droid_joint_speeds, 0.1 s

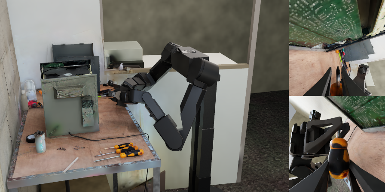R joints -23 43 41 -121 -103 -10 24, 480 -55 119, 41 90 -12, 48 -32 -82, 30. L joints 25 -6 -31 122 75 48 -40, 538 -40 146, 59 -78 -21, -23 -41 88, 17. Torso joints 20. Base. Camera 847 1682 783, -26 -90 -34, -96 28 0

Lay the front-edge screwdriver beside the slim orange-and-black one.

[0.00, 0.00, 0.00, 0.00, 0.00, -0.01, 0.00, 1.00, 0.01, 0.00, 0.00, -0.02, 0.00, -0.02, 0.00, 1.00, 0.000, 0.000, 0.000, 0.00]
